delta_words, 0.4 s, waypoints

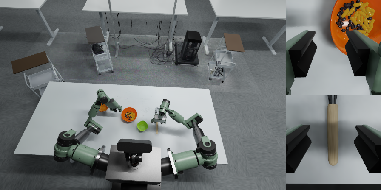R 166 1288 555, 2 98 18, 100 0 -9, 50. L -207 1256 656, 29 96 4, 96 -29 -5, 34. Camera 1391, 2 83 55, 100 -2 0

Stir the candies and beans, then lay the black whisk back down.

done
